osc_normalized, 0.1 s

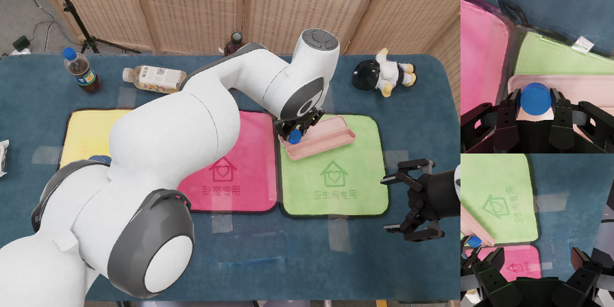R 391 -320 207, 1 42 -91, -100 2 0, 85. L 612 -168 37, -13 -5 -99, 40 -92 0, 37. Camera 235 -11 836, 36 2 -93, 7 -100 1

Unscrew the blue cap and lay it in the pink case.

[0.000, 0.000, 0.000, 0.000, 0.000, 0.000, -1.00, 0.000, 0.000, 0.000, 0.000, 0.000, 0.000, 0.99]
